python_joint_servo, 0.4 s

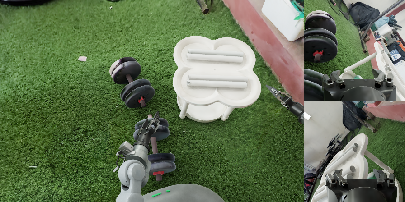R joints -81 47 65 79 81 -41 -27, 475 -579 368, 93 22 -31, -10 -64 -77, 78. L joints 71 -91 -13 -104 -53 24 -13, 506 -39 306, 81 -47 -37, 0 -62 79, 78. Camera 131 61 1245, 43 -11 -90, -25 -97 0
right.servo_j([-1.416, 0.814, 1.127, 1.371, 1.406, -0.723, -0.472])
right.gripper.move(0.078)
left.servo_j([1.237, -1.589, -0.235, -1.813, -0.934, 0.421, -0.228])
left.gripper.move(0.078)

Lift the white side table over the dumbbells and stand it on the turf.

right.servo_j([-1.012, 0.785, 0.860, 1.002, 1.644, -0.726, -0.350])
right.gripper.move(0.069)
left.servo_j([1.066, -1.598, -0.047, -1.609, -1.228, 0.144, -0.215])
left.gripper.move(0.068)
